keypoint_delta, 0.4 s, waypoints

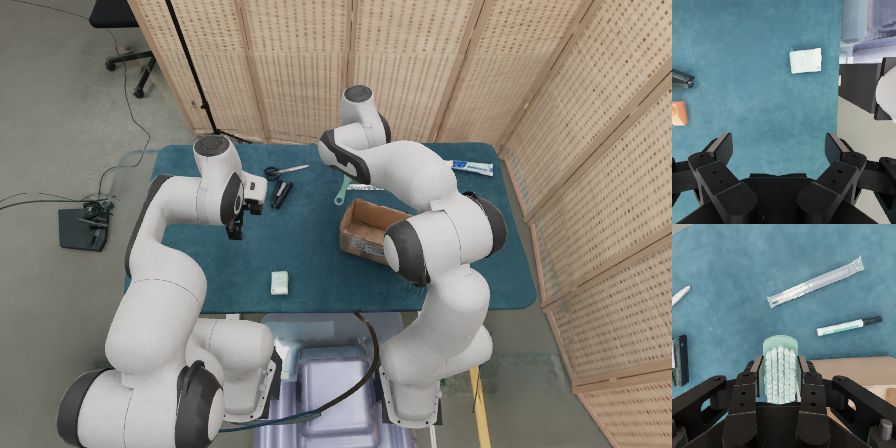R 69 995 756, 1 100 9, 93 2 -37, 30. L -243 926 504, -2 100 1, -6 1 -100, 85. Camera 1241, 1 88 48, 100 -2 0

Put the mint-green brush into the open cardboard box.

R571478374556484551502482574
